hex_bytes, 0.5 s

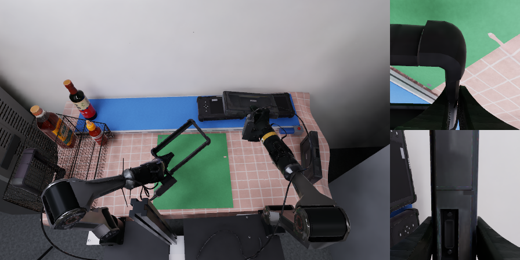R 204 725 510, -25 21 94, 10 -96 24, 35. L -160 860 358, -9 86 50, -78 25 -57, 5. Camera 965, -2 86 51, 100 2 0

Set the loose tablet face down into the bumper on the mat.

7C08388027A68187F5FFFA697008DD6CE846A24FFF
